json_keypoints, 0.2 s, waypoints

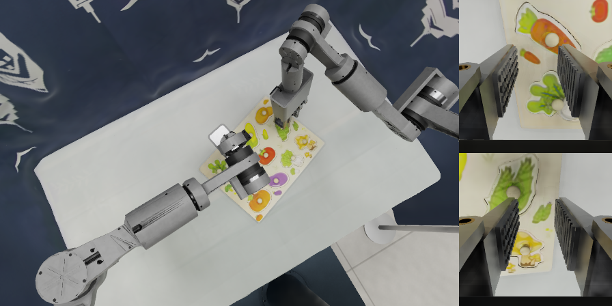R 476 -216 61, -9 -15 -98, 34 -93 11, 27. L 475 -28 57, 18 -9 -98, -96 -23 -15, 30. Camera 312 63 838, 20 -11 -97, -49 -87 0
{"right": {"points": [486.5, -197.5, 179.5, 467.6, -194.1, 58.7, 483.5, -237.8, 64.1]}, "left": {"points": [453.8, -17.4, 174.6, 450.8, -33.8, 53.1, 499.1, -22.4, 60.7]}}

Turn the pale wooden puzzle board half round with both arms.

{"right": {"points": [454.9, -185.9, 173.9, 432.6, -188.2, 53.6, 449.4, -232.5, 60.9]}, "left": {"points": [456.0, -9.3, 172.0, 452.8, -18.3, 49.6, 503.3, -25.1, 59.8]}}
